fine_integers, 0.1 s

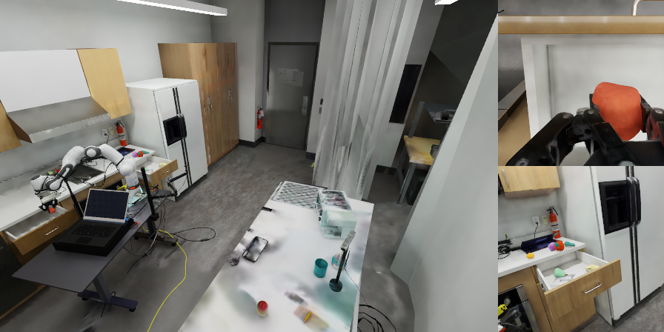R 475 493 197, -2 2 -100, 23 97 1, 39. Camera -1600 1720 1543, 19 -86 -48, -98 -21 0
47536,49297,19744,-3604,-31026,-241,3872

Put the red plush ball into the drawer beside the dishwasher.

48009,49664,15406,-3608,-31150,130,27
